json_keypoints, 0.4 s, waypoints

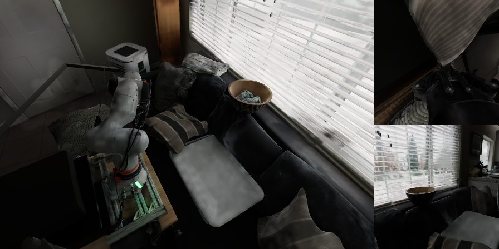R 147 558 146, -22 -36 -91, -45 -79 42, 21. Camera 38 -546 1257, 33 60 -73, 88 -48 0
{"arm": {"points": [173.0, 600.4, 254.6, 156.1, 573.8, 137.0, 137.6, 541.6, 154.0]}}

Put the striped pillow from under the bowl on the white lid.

{"arm": {"points": [186.6, 585.2, 225.0, 174.1, 545.9, 111.9, 164.4, 530.5, 120.1]}}
